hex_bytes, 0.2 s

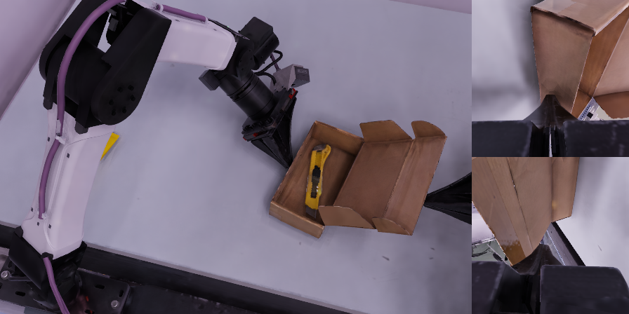R 290 621 299, -85 33 41, 27 94 -20, 0. L 88 692 411, 66 65 -37, 59 -76 -28, 0. Camera 723, 0 86 51, 100 0 0

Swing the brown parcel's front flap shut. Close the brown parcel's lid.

7FD70E8EE7067F480BFFF8067FD7FB800800800FFF
